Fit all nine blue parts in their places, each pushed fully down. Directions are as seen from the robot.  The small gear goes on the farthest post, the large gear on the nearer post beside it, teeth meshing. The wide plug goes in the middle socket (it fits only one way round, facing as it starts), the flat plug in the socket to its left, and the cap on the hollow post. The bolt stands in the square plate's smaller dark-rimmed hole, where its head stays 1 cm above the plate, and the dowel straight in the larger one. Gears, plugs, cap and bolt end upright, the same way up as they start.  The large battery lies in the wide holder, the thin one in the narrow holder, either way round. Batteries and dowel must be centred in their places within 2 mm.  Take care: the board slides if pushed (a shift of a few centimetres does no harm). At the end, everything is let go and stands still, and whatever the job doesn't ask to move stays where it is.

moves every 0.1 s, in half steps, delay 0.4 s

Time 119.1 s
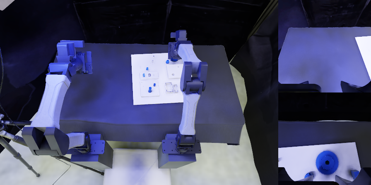C562 R558719431502582557600500498050 L430673378501567574600501498074

R514436561534502500500
R514436561532502499500
R515436559532502499500
R514438557532502499500
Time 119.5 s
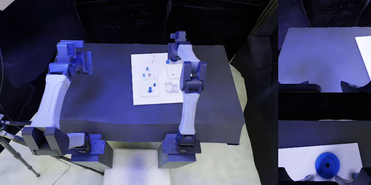C562 R558722432502582557600500498050 L430673378501567574600501498074

R513444552530502499500
R508452542523500499500
R503458530519500500500
R498466520513498500500
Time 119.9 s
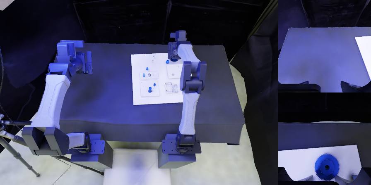C562 R558720434502581559600500497050 L430673378501567574600501498074

R497478510508500500500
R497484501
R498486499
R497488497
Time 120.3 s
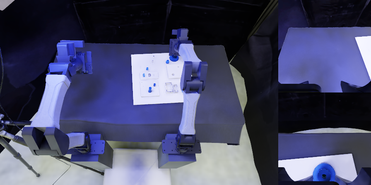C562 R560717439503575566600500496050 L430673378501567574600501498074

R497490495
R497490495
R497494495
R497502495
